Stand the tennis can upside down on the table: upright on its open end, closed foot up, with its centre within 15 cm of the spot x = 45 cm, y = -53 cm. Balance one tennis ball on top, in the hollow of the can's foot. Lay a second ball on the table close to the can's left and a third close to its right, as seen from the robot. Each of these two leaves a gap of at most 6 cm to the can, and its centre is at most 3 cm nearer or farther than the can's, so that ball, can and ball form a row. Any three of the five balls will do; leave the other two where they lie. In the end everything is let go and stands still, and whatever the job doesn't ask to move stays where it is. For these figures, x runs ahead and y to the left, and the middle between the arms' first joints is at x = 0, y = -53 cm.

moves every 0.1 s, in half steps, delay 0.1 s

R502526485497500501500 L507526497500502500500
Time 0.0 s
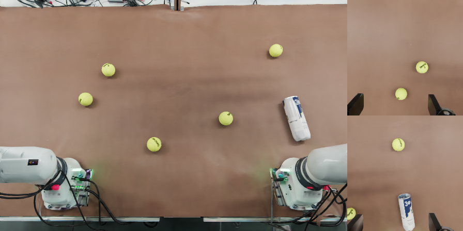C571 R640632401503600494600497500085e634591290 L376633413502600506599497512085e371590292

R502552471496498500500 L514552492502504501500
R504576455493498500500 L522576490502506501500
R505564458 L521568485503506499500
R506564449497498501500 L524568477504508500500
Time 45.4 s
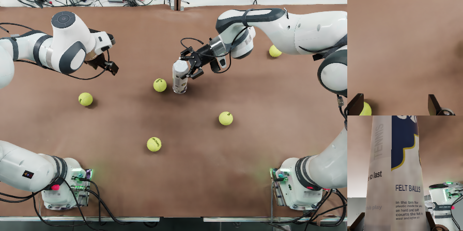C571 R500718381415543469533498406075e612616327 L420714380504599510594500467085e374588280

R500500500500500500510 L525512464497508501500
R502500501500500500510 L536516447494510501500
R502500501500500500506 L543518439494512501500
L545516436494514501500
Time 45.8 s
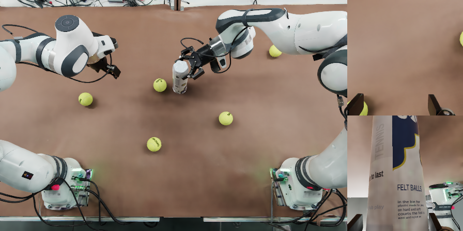C571 R500718381415543469533498406085e612616327 L423716375503600508593500464085e374588279

L545516436494514501500
R514494504 L545516436494514501500
R527486510 L545516436493514500500
R545478514 L545516436492516502500
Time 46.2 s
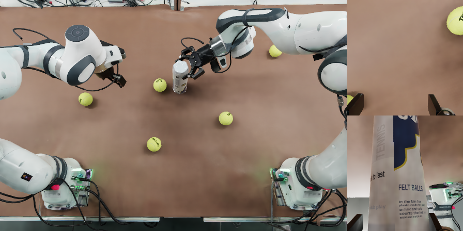C571 R500718382415543470532498405085e613615327 L429719366502600506590501456085e375588278

R557470514 L546514434492516502500
R571466514499494497500 L547514433490516501500
R581464510501488494500 L548516431489516503500
R588468487505476484500 L547516433487516501500
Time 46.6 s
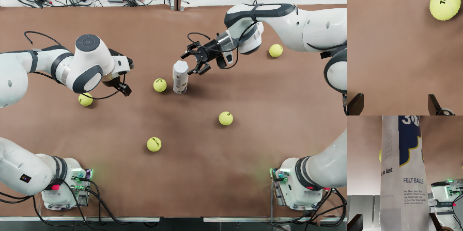C571 R508713386414542471531498405085e616613325 L435721358500600504586502448085e376588277

R592472466508468476500 L546516434487516501500
R569482461507470478500 L537514448488512500500
R565486446510466476500 L538516446487512501500
R565494434513462472500 L542518444487514501500
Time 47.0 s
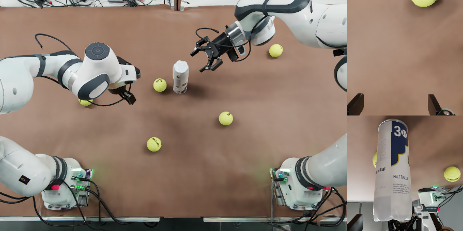C571 R519708384421549463542499409085e619608321 L440723350498600502581503441085e377588276

R568500425516456470500 L549522436486516503500
R568502422519454469500 L555526431485518502500
R565508423521452471500 L556528429483518504500
R564514424524452470500 L558530430483518504500
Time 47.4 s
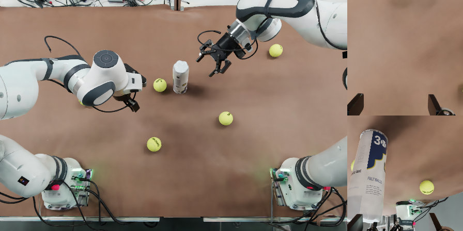C571 R528707374436561453559500419085e620604316 L444724342495600500576504435085e378588276

R562524428525452471500 L558530430483518504500
R561532432526452474500 L561528432483518504500
R562538435529450476500 L563528433483518504500
R562542439530448479500 L566526433483518504500
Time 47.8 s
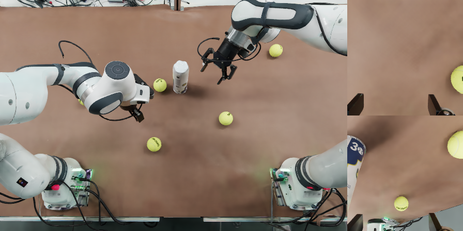C571 R535709364455573448574498433085e619600310 L449727333492600498568504427085e380588277

R560546446533448481500 L566526433484516507500
R558550449535448482500 L564526432484516507500
R555552450536448485500 L564528432484514507500
R555554450537448486500 L563528433486514508500
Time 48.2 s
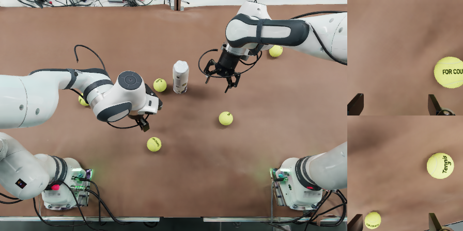C571 R543715355474583450587498451085e618597303 L456730324489599495561503421085e384589279

R555556450538448488500 L562528435486514508500
R555558450540448489500 L562528435489514507500
R556558448539448491500 L561528437489514507500
R553556449535452493500 L556526441489512507500
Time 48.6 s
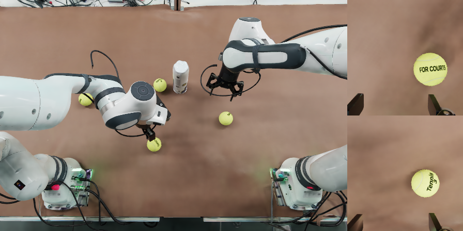C571 R549724347489591460596499471085e618594296 L462733315486599493555502417085e388590281

R544544459529458495500 L548522454491510506500
R538536470524466496500 L541520464492506505500
R532530480520472498500 L534516472492504505500
R526526485517476499500 L530514474492502505500
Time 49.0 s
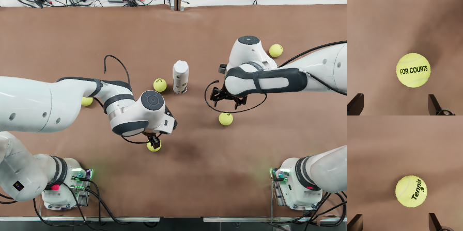C571 R555731340496595470599500486085e619592290 L467735308484598493551502414085e392591283

R522522488514478500500 L528514478492502505500
R516518489513478499500 L527512479493502503500
R511512493511480497500 L526512481493502503500
R508510495511480497500 L524512480493502503500
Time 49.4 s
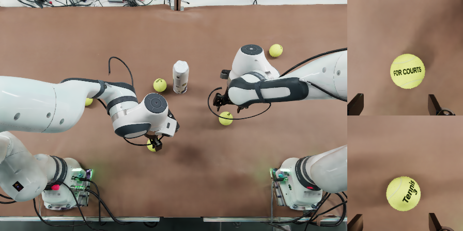C571 R559735337497596474600500491085e619591288 L469736306484598492551502414085e393592284

R507508497510482499500 L524512480493502503500
R507510497510482499500 L524512480493500503500
R507508497510482499500 L525510483493500503500
R504504500510484499500 L523510486493500503500
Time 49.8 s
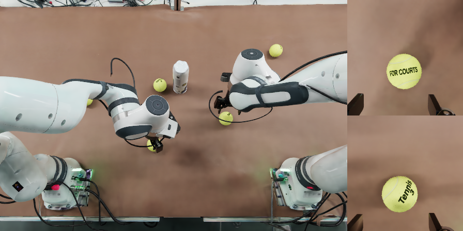C571 R560737335498597476600500494085e619591287 L469736305483598492550502414085e394592284

R501500503508486498500 L522510488493502503500
R498496503507486500500 L519510488493502503500
R497494505507486500500 L519510488493500503500
R496494507507486500500 L517508492494500501500
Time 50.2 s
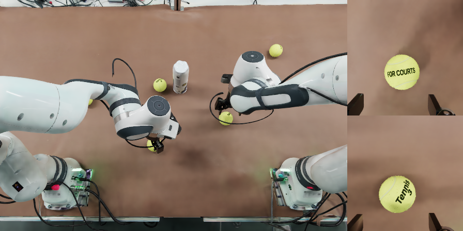C571 R561738335499597476600500495085e619591287 L470736304483598492550501413085e395593285

R496496507506488499500 L512506496
R497496505506490499500 L506504499
R496498502503494499500
L495498504
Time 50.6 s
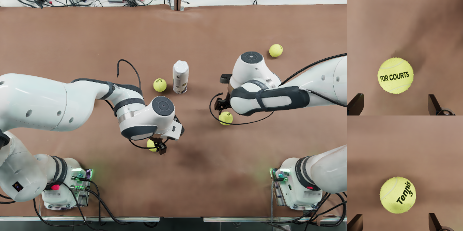C571 R561738335500598479600500499085e619591286 L473738303482598489550500413085e397594287

L495496504
L496496502
L494496501
L496496500
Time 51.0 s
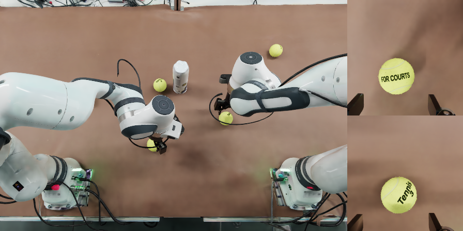C571 R560738335500598479600500500085e619591286 L473738303482598489550499414085e397594287

L496496500
L496496500
L496496500
L496496500
L494496501
L496496500
L496498500
L496498500
hold
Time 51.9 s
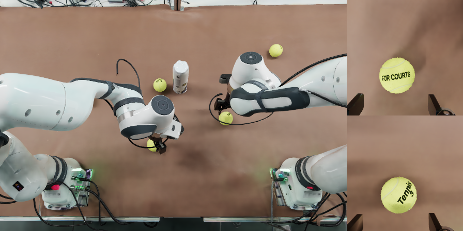C571 R560738335500598479600500500085e619591286 L472737303482598490550500414085e397594287

hold
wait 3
R501526498 L500528500
R500552496 L499554502
R500572493 L499574502
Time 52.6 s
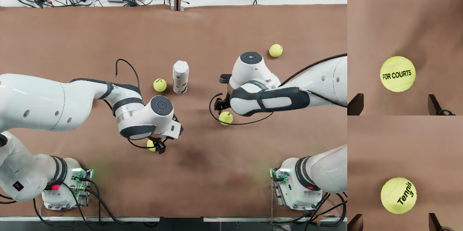C571 R560738335500598480600500500085e619591287 L471738303482598490550500413085e397594287

R501580491 L502584504
R501570491 L507576504
R500558493 L510568504
R500546496 L511560505
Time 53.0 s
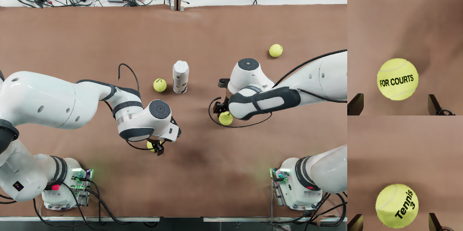C571 R561747335500598479600501501085e616594294 L470746303482598489549499413085e400596290

R498538496 L513552506
R497532498 L514544504
R495528497 L514540504
R495526497 L517540503
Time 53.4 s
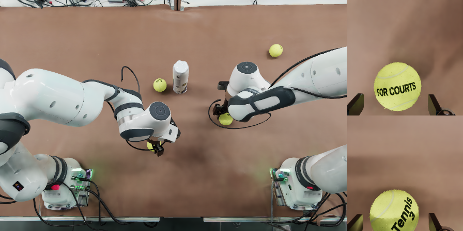C571 R561752334500598479600501501085e614596298 L469751303482598489549499413085e403598294

R495526497 L517540503
R495528497 L517540503
R495524497 L517536503
R493518496 L517530503
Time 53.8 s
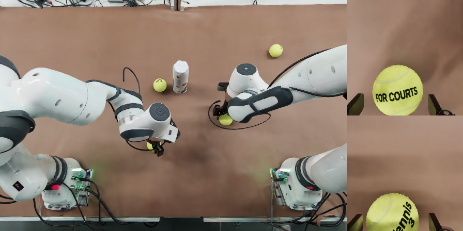C571 R562755334500598479600501501085e613597300 L469753303483598489549499413085e404599295

R492512497 L518526502
R492508497 L518522502
R491506499 L518522502
R492506497 L516520501
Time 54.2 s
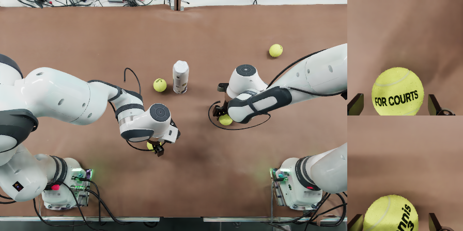C571 R562756334500598479600500501085e613597301 L470755303483598489549499413085e406600296

R492506497 L512516500
R496504500500500500460 L506510501499500502460
R497502501500500500460 L501502503499500502460
R501500503500500500460 L498496503500500500460
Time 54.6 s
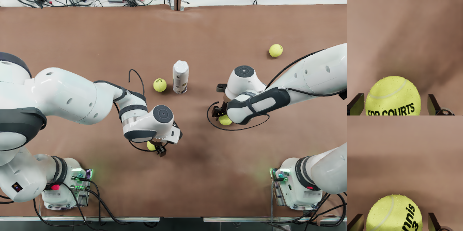C571 R561757334500598479600500500075e612598302 L472757303482598489550499413075e408602298

R502498501500500500460 L496492502500500500460
R502498501500500500460 L494494501500500500460
R502498501500500500460 L494494501500500500460
R502498501500500500460 L494494501500500500460
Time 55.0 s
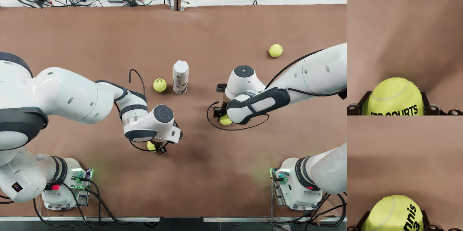C571 R560757334500598479600500500064e612598302 L472758303482598489550499413064e409602298

L494494501
L494494501
L494494501
L494494501
L494494501
L494494501
L496494500
L496494500
L495496497
L495496497
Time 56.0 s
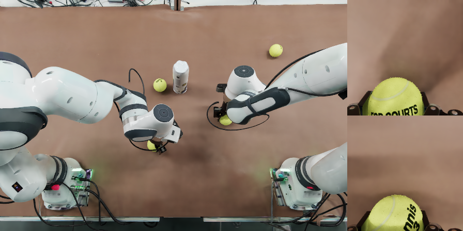C571 R560757334500598479600500500064e612598302 L472757304483598489550500414064e408602298

L496496495
L498498496
L500498496
L502500497
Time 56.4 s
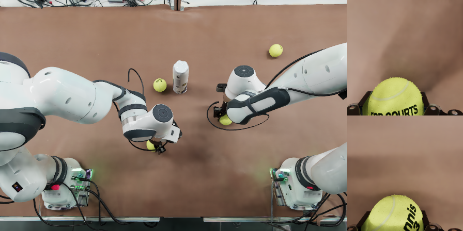C571 R560757334500598479600500500064e612598302 L471757304482598490550500414064e408601298

hold
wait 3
R503474499 L503476499
R501448498 L503450499
R496420507507488500490 L504420505501504498490
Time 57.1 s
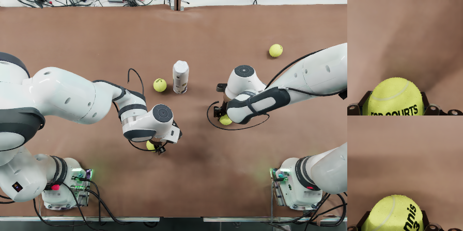C571 R561756334500598479600500500064e613597301 L471756303482598489550499413064e407601297

R485398512513478501490 L506398513504508498490
R473402524520470503490 L509390527506512494490
R468416532521464504490 L510392537504512493490
R469440530520468503490 L508414536504510493490
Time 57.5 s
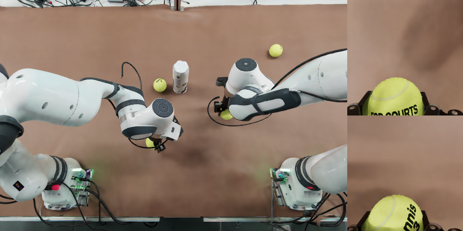C571 R559744339501599486600500508064e616593293 L472743305482598490546500411064e400596291

R465464533517468503490 L510422544503512492490
R462480535515468502490 L517428548503514492490
R456486536516466505490 L520428550503514492490
R451492540516466508490 L527426559503514492490
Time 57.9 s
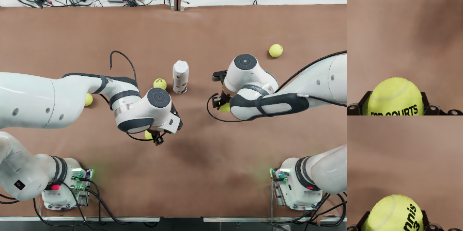C571 R556738345502600496598499522064e618592288 L472731311485599494540500408064e393592285

R448500541515466510490 L529424563501516491490
R447506540515466510490 L530424569501516491490
R446512541515466510490 L532428574502518489490
R446514544515466510490 L531432578502518489490
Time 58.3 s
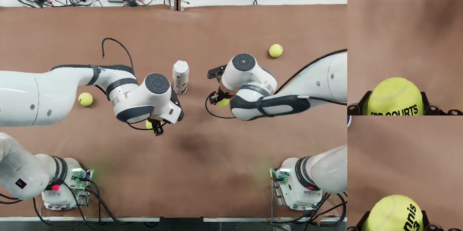C571 R552735352499600506593499536064e618592289 L475721320488599497532501405064e389591282

R448516545514466511490 L532436581500518488490
R448518545513466513490 L531440586499518490490
R448518545513466513490 L534444589499518490490
R448518545513466513490 L535448591499518490490
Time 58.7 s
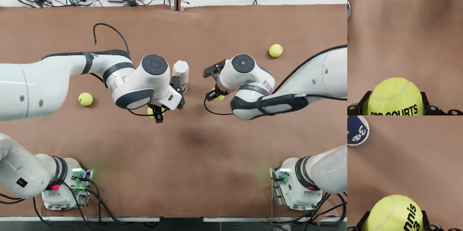C571 R547736359494599514587499549064e616593293 L477711331493600499522501403064e388590282

R448520545513466513490 L538456594499518490490
R445520546513466513490 L539464595499518490490
R445522546512466515490 L543472598497518489490
R444524548512466515490 L545482601496518491490
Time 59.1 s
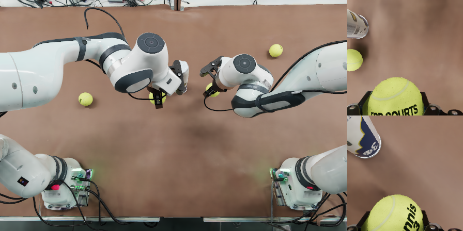C571 R542736366486597520579499562064e615596298 L480703344498600501512501401064e387590284

R445526550511466516490 L547488605496516491490
R445528553513468517490 L548492608496516491490
R443534554513468517490 L549496611495516492490
R441538553513468517490 L548498612495516492490
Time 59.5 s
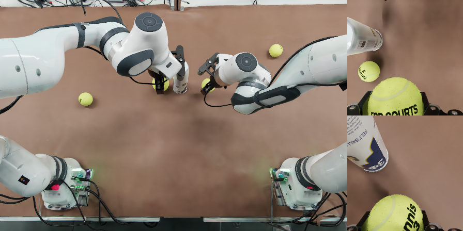C571 R537738373477594523569499573064e614599305 L484699357503600501503501400064e390592290

R442542551510468518490 L545502609497514493490
R450536539508474514490 L539506588496510495490
R457542527504480512490 L535510576498508496490
R460542515503484511490 L533512568498506499490
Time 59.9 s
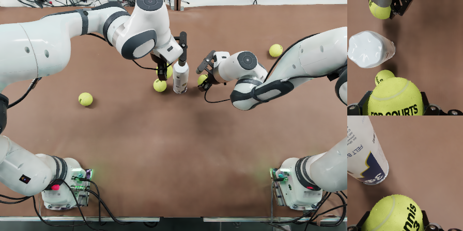C571 R533743381468592525559499581064e612604314 L487697369507600500496500400064e393595297

R461542506503486511490 L529512563
R465540504503486511490 L526512561498504499490
R471536505504488509490 L521514558
R472532506505490508490 L517516556
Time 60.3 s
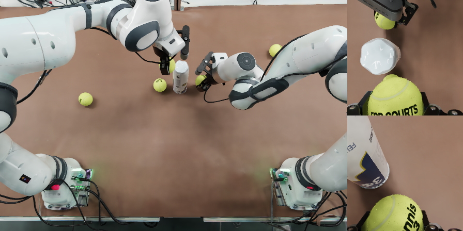C571 R531748382464590524555500584064e611609319 L490696374508600499494500400064e395597302

R473528505503490507490 L516516550500502500490
R473526502503490507490 L515516547
R471524501503490507490 L515516545502504501490
R473524502503492507490 L515518545
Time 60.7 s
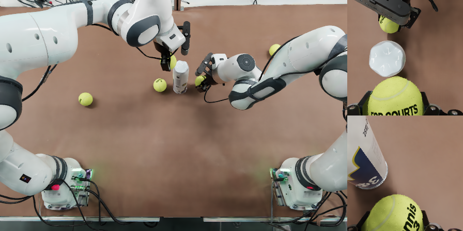C571 R530751384463590523553500585064e610612322 L491695378510600499492499400064e396599304

R476520501503492507490 L511518540
R476516497501494506490 L509518534
R477512495501494506490 L507520530
R477508495501494506490 L505520529
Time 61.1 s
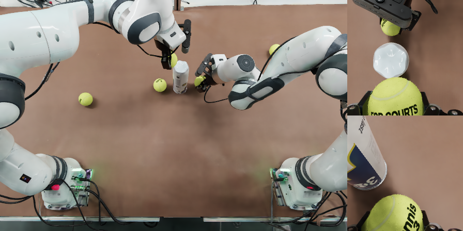C571 R530753384462589523552500586064e610613324 L492695380510599498491499400064e396600306

R477506495501494506490 L505520529
R477506495501496506490 L505518529
R480508494 L505518527
R483506494 L507514519
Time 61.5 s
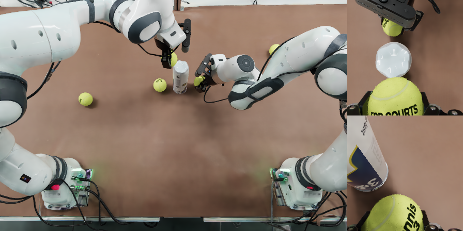C571 R529753384460589523551500586064e610614324 L492696382510600499491499400064e397600307

R489504495 L506508509
R494500499 L504500500
L503494495
R502496501 L499492494
